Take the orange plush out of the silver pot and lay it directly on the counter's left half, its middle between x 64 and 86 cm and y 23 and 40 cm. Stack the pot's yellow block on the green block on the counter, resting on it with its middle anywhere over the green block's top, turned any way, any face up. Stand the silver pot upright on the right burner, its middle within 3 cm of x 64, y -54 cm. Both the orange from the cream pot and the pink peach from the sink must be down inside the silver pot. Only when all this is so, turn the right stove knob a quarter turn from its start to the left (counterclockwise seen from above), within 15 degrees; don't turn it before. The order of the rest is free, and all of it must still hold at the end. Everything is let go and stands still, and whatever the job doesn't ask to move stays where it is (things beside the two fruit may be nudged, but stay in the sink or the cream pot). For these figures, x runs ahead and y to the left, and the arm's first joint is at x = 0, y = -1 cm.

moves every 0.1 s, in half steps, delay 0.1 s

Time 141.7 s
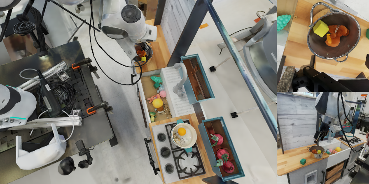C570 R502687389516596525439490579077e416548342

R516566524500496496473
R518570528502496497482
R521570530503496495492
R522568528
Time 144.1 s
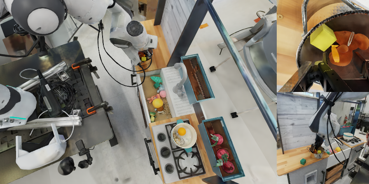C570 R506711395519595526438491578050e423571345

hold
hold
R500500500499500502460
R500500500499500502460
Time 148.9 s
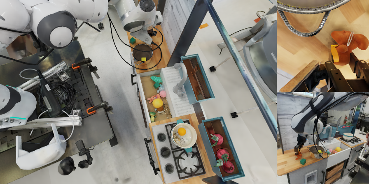C570 R509712429506596529411493545031e420596350

R506498502
R502500504
R498500506
R497500505
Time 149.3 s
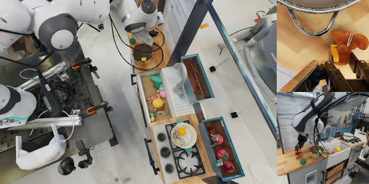C570 R510711429506595531410492544031e421596349

R497500505
hold
hold
hold
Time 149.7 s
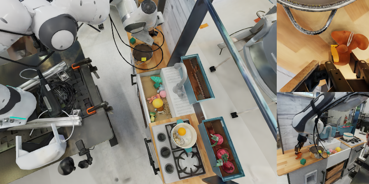C570 R510711430506595531410491544031e421596349

hold
R498500499500502500526
R498500499500502500526
R498500499500502500526
R498500499500502500518
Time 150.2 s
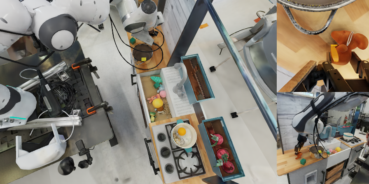C570 R510711430506595531410491544047e421596349

R498500499500502500509
hold
hold
hold
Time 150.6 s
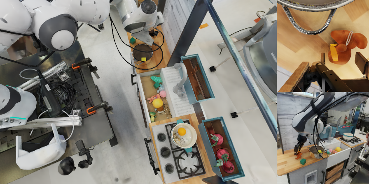C570 R510711430506595531411491544057e421596349

hold
hold
hold
hold
R497464486
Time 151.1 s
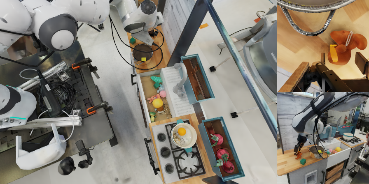C570 R509712430506595531411491544057e421595350

R493430474
R487414456486490500485
R478408441473478502485
R471424422461470501487
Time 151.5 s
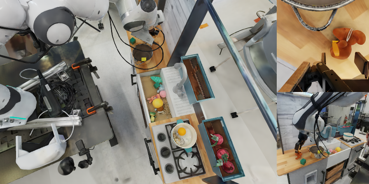C570 R511704427508596528410495543045e420587351

R462444410454464502500
R460464399451464502500
R459476393450462501500
R461482393450462501500
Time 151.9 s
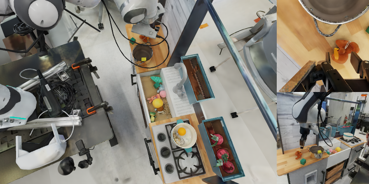C570 R508698415507599508404504529041e417577353

R464482397451464502500
R469484421463472503500
R473484431467476503500
R476484437472476503500
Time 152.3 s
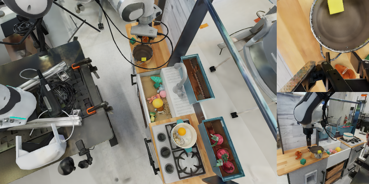C570 R505697403509599490402510514041e413572356

R476484440472478503500
R479484447475480503500
R481486462481486504500
R482486469483486504500
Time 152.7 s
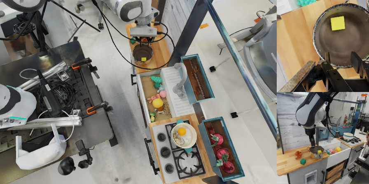C570 R504696397511597480401512505041e411570357

R483486470485488505500
R483486470485488505500
R483486470485488505500
R485486472485488505500
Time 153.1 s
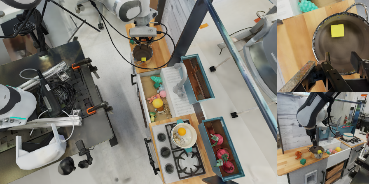C570 R503696394512596476401512501041e410570358

R485486472485488505500
R486486477488490504500
R487486483490492505500
R489486488492494505500
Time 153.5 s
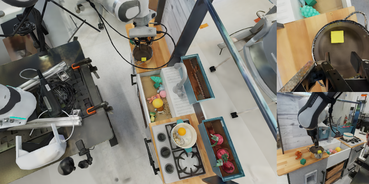C570 R503696391513595472401513498041e409569359

R489488491492494505500
R488488493494496506500
R488488493494496506500
R492490495495496504500
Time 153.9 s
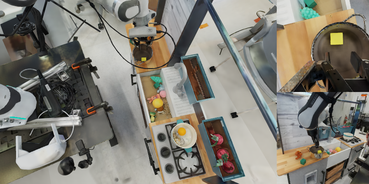C570 R502695390512595471401512496041e409569359

R494492498
R494498501
R496502502
R496504502
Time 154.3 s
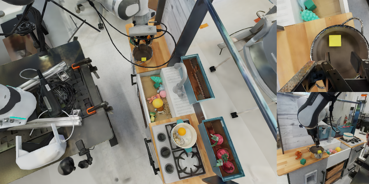C570 R502694390512594469401511495041e408568359

R499504502
hold
hold
hold
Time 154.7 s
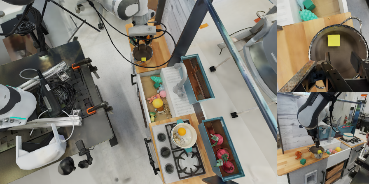C570 R501694390511594469401510495041e409568359

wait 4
R511524493501498506500
R520546487501494510500
R523566482501494510500
R525574483501496506500
R521576485
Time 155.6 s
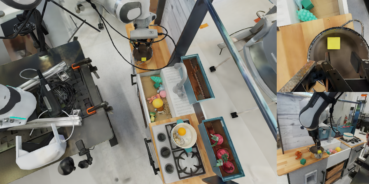C570 R502699386507595470400506494041e412570357

R518568495
R517556503
R516548508
R516540508
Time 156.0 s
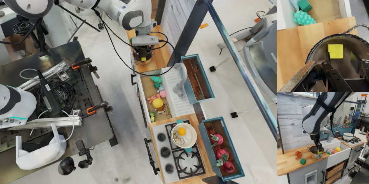C570 R502706384506595469400504493041e414575356

R515538507
R514536504
R512538503
R512538503
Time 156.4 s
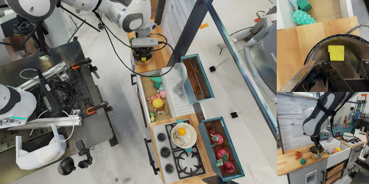C570 R502709383506595469400504493041e414577356

R514534504
R513528506
R514524509
R514520511
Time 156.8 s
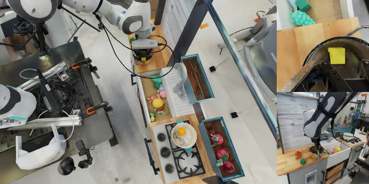C570 R502711382506595469400504493041e414578356

R514518511
R514518511
R512518507
R508516505
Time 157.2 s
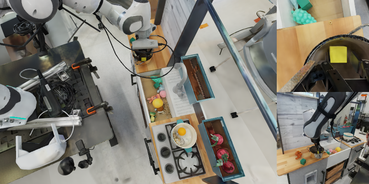C570 R503712383507595470400505493041e415579356

R505510503
R504502500
R503496499
R503494499
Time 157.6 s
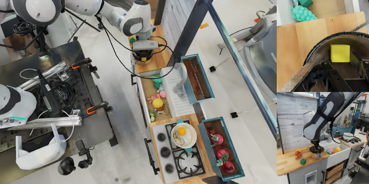C570 R503714384508595471400506492041e415582356

R502494497
R499496497
R498496496
R497498498
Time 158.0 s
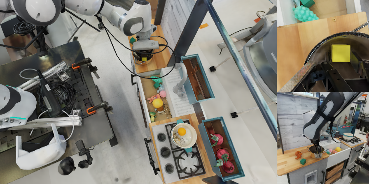C570 R504713384508595471400506492041e415582356

R496498500
R496498500
R496498500
R496498500497500501460
R496498500497500501460
R496498500497500501461
R495498497499500502471
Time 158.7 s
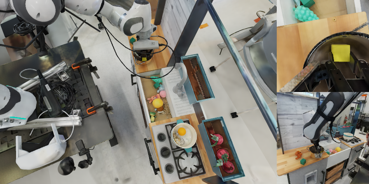C570 R504713384508595471401506492030e415582356

R498498496499500502471
R498498496499500502471
hold
hold
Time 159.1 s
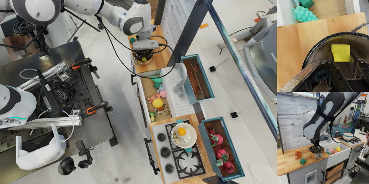C570 R504713384508595470400506492030e415581356

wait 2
R494472506
R488446511
R483410523
R477380528
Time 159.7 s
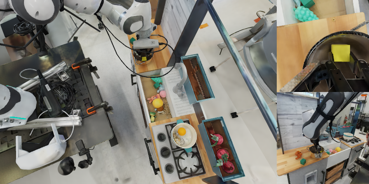C570 R504709385508595470401506492030e414578357

R465378549501498503490
R454386565500492504490
R446428575498490506490
R445466576497488505490
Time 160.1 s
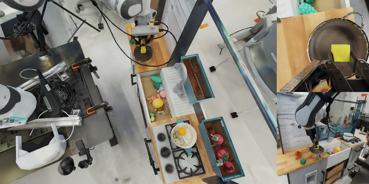C570 R500692396507596471401504489030e410571359

R449498574496488502490
R457520575496490502490
R464530579497490501490
R473538580497492501490
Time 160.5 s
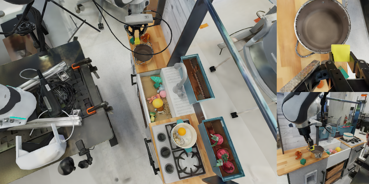C570 R491691407506596471402501483030e406570361

R489534559
R495538553499496497490
R499540547499496497490
R497540546
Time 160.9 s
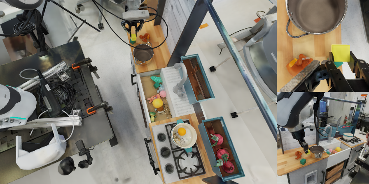C570 R487695415506595471402499478030e405577363

R498540541
R500536538499500497490
R504530531
R508528521
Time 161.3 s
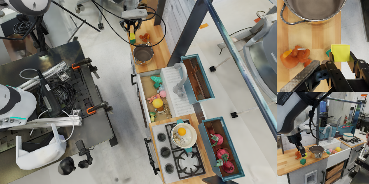C570 R484699420506595470403498476029e405583364

R510528514
R512528507
R512530503
R511528502
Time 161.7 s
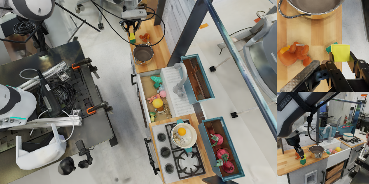C570 R484702421506595470403498475029e405587364

R510522504
R508516505
R510512506
R510508506
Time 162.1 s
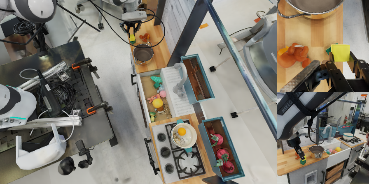C570 R484704421506595470403498475029e406589363

R510508506
R508508505
R510508504
R506508502
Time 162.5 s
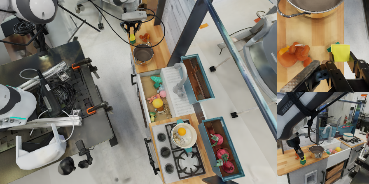C570 R485704421506595470403499477029e406590363

R503504502
hold
hold
hold
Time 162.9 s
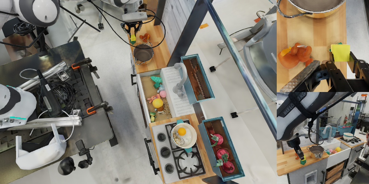C570 R485705422507595471403500478029e407591362

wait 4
R498506499
R499512502
R499512502500498500525
R501510503500498500525
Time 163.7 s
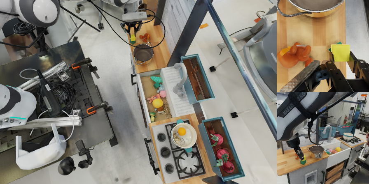C570 R485706422506595470403499477029e407592362

R501506503500498500525
R502502504501498498518
R503502502501500498509
R503502502
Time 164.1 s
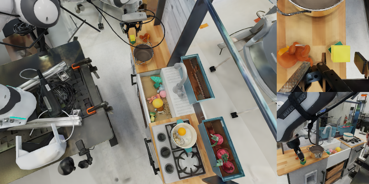C570 R485706422506595470403499477054e407593362

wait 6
R496484502
R489464502
R499434483504514498500
R508404458508530495500
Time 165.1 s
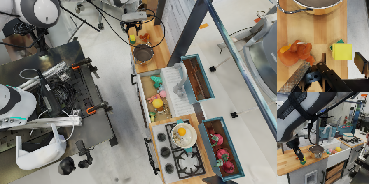C570 R486705423508596472403502478054e407590362

R517410428509538496500
R518426405512542500500
R512448392511542502500
R495470414510530504500
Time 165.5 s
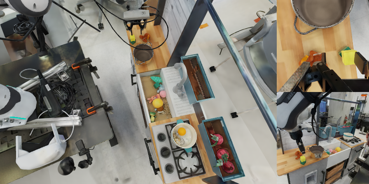C570 R494694415509596475400508495054e407579362

R492482415510530504500
R494486416511532502500
R502488407512536500500
R499486423511528502500
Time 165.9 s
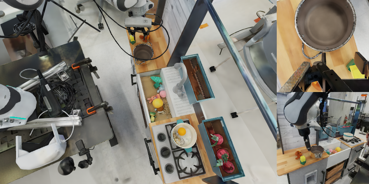C570 R498694404507597478401510510054e409571359

R501486420511528502500
R502486418513530501500
R507488410514534500500
R498488428512528500500
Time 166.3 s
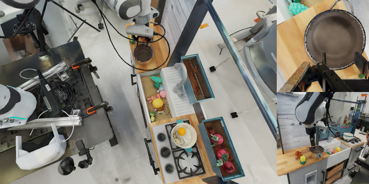C570 R503695393506598481403511524054e411568357

R500490425512528500500
R501490423513532501500
R507492414514534500500
R501490432512528500500
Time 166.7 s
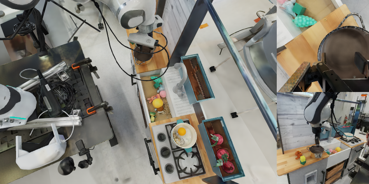C570 R507696383506599485408512537054e414565353

R503492428512528500500
R504494427513530499500
R509498418515534498500
R500496433512528500500
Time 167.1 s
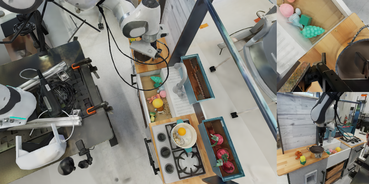C570 R512697373507599488414512550054e417564350

R502496430512528500500
R506498430513530499500
R510502424515534498500
R502500440513528499500
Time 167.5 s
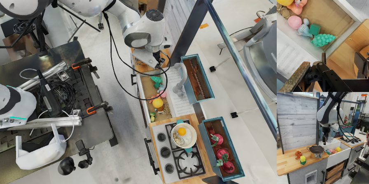C570 R517699362508599491422512562054e420564346

R505506437513528499500
R508512439515530498500
R512518432515534498500
R506516445513526499500
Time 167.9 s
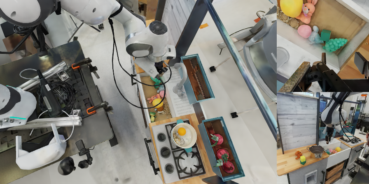C570 R521701352509599495432510573054e424565342

R512524444513528499500
R516532444514530497500
R524540439515534495500
R519534455512526496500
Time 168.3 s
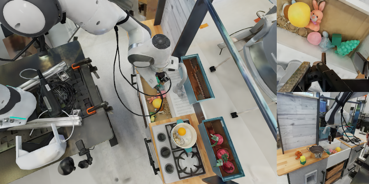C570 R524704342510599498443507582054e428567337

R524544458512528496500
R526550467512528496500
R528554470513528494500
R527554472510526495500
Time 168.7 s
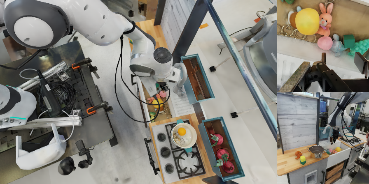C570 R528711335512599501455505589054e431572333

R523550479510522495500
R519544488509520496500
R515536498509516496500
R512530503508514495500
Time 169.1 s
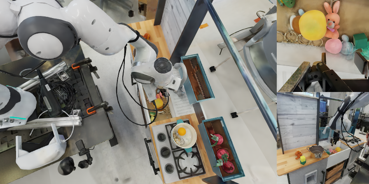C570 R530717331514599502464503593054e434578330

R510524504507512497500
R508522503507510497500
R507520500507510497500
R508520498507510497500
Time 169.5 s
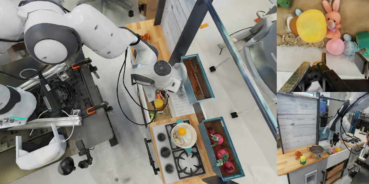C570 R531721332515599503468502595054e434582329

R506516499506508499500
R504512500506506499500
R502506501506504499500
R501502503506504499500
